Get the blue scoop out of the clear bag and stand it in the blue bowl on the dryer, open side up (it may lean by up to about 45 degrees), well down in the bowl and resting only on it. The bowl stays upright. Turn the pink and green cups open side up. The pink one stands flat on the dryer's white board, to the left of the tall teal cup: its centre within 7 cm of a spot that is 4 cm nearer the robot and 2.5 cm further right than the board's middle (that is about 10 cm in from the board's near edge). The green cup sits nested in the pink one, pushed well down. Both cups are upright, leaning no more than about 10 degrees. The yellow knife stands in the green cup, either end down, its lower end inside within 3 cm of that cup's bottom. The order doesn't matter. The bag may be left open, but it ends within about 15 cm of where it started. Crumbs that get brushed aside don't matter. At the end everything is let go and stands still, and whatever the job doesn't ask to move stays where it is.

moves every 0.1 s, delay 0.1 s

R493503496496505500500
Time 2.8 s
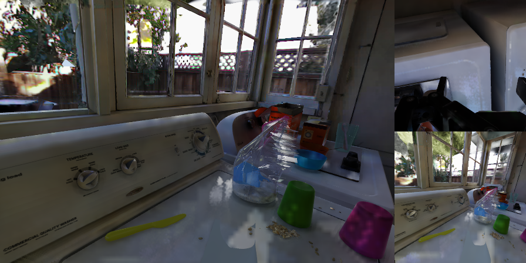C515 R666526375482598504424489436088e707428261

R486506491493510500500
R473512483486520501500
R462516476480526501500
R455518471476531501500
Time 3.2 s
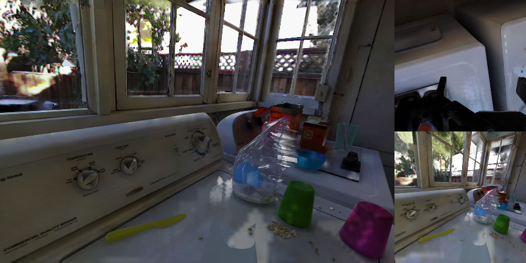C515 R664527373481598501420485443088e707427262

R453519471474534501500
R452518472473535500500
R453518473473536500500
R453518473473536500500
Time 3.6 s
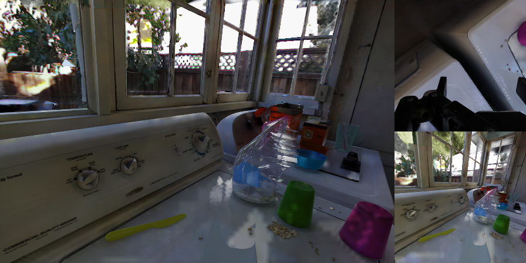C515 R648535363475595483406472481088e701425269

R452517473473536500500
R452517472473536501500
R451517471472536501500
R452518470472536501500
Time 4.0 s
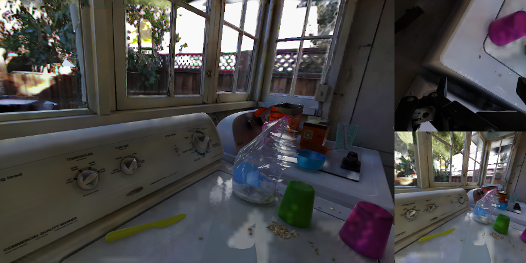C515 R634540355464588470407470523088e696424277

R453519470472536500500
R454519471474534500500
R456520473476534500500
R461518476479531499500
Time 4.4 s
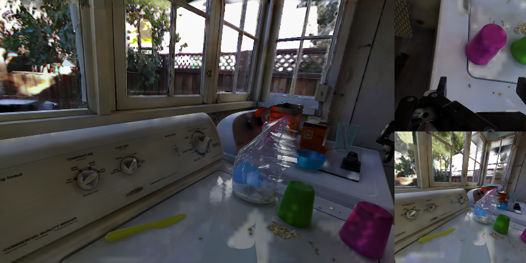C515 R619545346450577461422480560088e691424282

R466517479481528499500
R472513483484523499500
R477511486486520499500
R483508490489516499500
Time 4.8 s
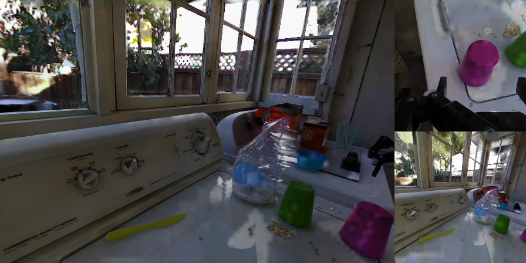C515 R609550340440570461441493580088e688424285

R487506493492512499500
R492503496495508499500
R496501498497506499500
R498500499498504499500
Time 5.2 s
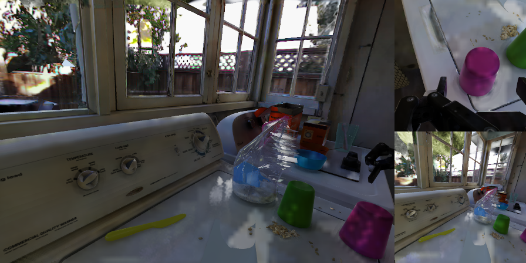C515 R605552338436567462449499586088e686424287

R498500499499503499500
R498500499499503499500
R498500499499503499500
R499500498
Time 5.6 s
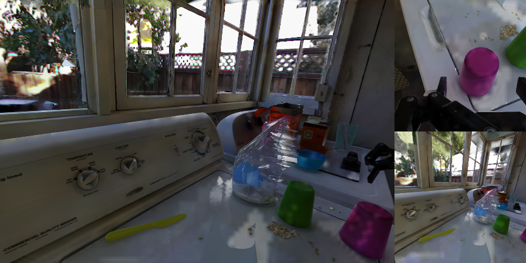C515 R605552338436567463450500587088e686424287

hold
hold
hold
R501498500
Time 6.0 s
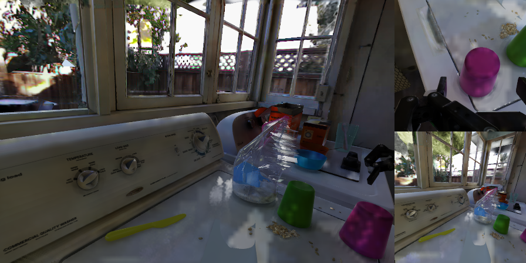C515 R604552337436567463451501587088e686424286

R500498500
R500498500
R501498500
R501498500
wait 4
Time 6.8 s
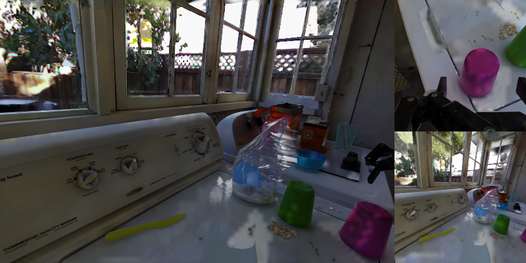C515 R605552337435567464451501587088e686424286

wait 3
R494510500
R489520499
R482530498
R478539497
R475543495
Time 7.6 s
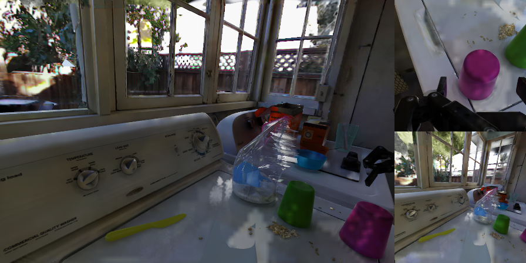C515 R602554336434566465453501588088e684424288

R473543496
R473539496501497500500
R474536497502497500500
R478530499502498500500
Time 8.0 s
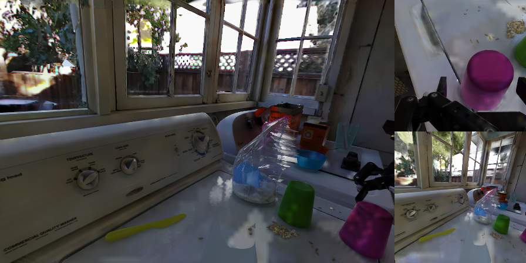C515 R596564333434566464453502588088e676426294

R482525500
R487518502
R491513504502498500500
R493510505502498501460
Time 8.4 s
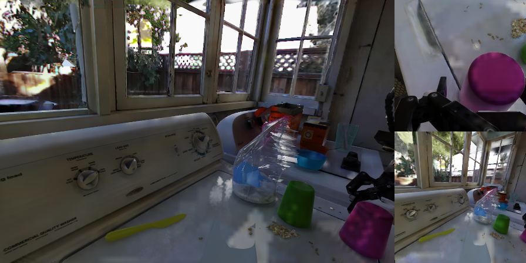C515 R593569331435567464453502588088e671428297

R494509505502498501460
R494509504502498501460
R495509504502498500460
R495509503501498500460
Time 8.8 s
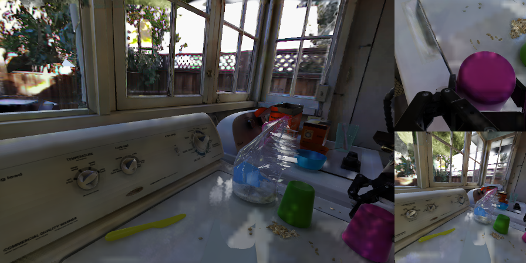C515 R592569332435567464453501588066e670428298

R497508502501498500460
R500508502500499499460
R502508501500499499460
R504509500
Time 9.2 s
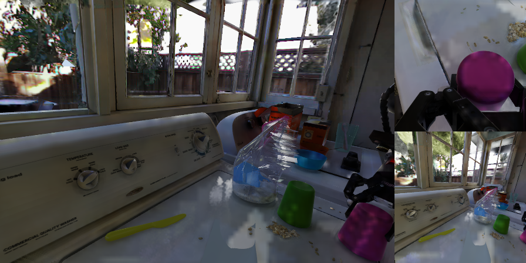C515 R590569333434566464452500588064e670428299

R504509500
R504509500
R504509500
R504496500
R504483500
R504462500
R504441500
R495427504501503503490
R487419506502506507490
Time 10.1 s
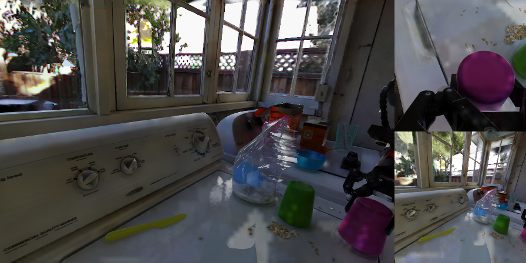C515 R590566334436567463450500587064e671428297

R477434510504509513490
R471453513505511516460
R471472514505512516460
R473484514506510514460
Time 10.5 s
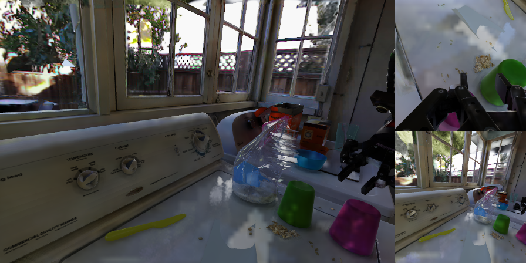C515 R581547339425560473459489591038e679425289

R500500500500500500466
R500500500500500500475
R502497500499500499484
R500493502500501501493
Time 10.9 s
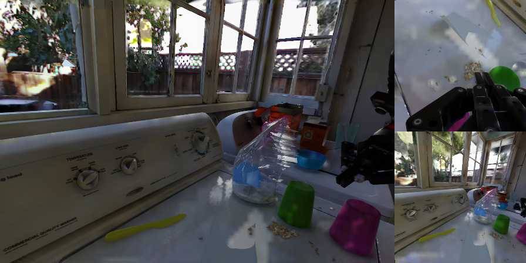C515 R578548340421557478463485592003e678425290

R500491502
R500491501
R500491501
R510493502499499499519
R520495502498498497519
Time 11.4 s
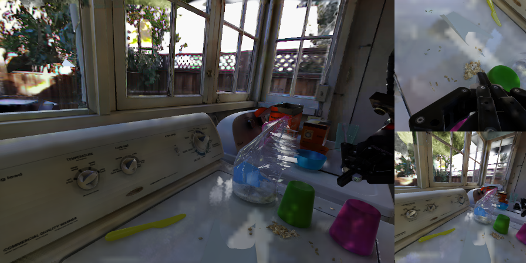C515 R577548341421557478464485592001e677425290

R531497502496496494539
R539497501494495492530
R542496498493495492540
R544495495493495493535
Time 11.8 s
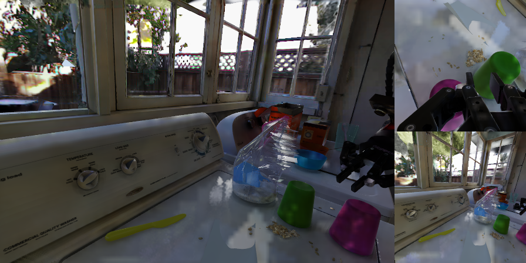C515 R584550343425562475460488591032e678425291

R542495493493495493540
R541495490493495493535
R534494489493495494534
R528493489494496495526
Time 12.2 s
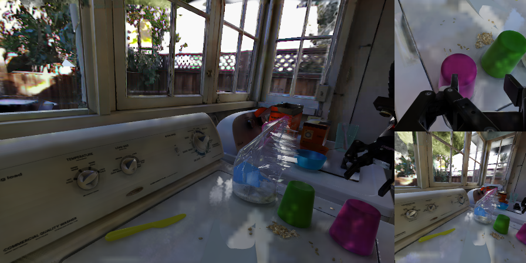C515 R594552345431566469455494589067e681425291

R520492489495498497517
R514491489495499498508
R510491488496499499500
R510491488496499499500
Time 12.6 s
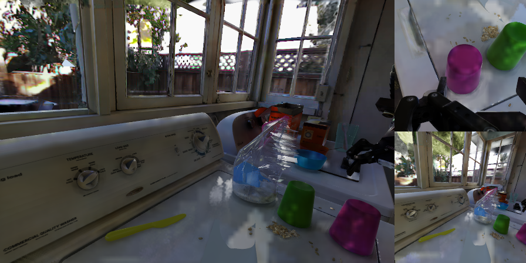C515 R598552345434567467453497588088e682425291

R509491489496499499500
R509491489496499499500
R508491491
R506493494
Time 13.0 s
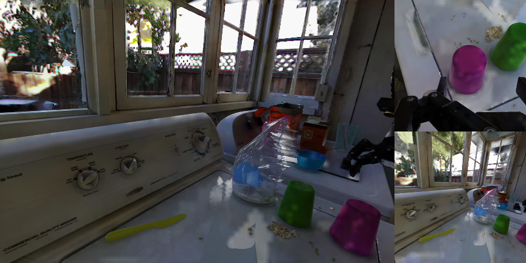C515 R599552344434567465452499588088e682425291

R504495496
R502498498
hold
R499502501
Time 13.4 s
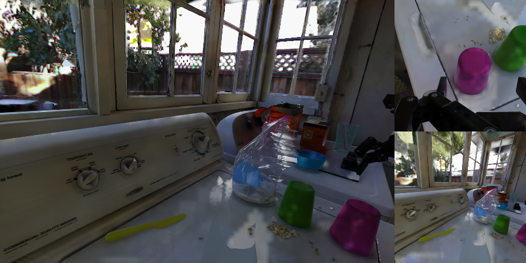C515 R601549342434566464452501588088e685424288

R499503502
R499502502
R499502502
R499502502
R499502502
R499502502
R499502502
R499502502
R498502502
R498502502
R498501502
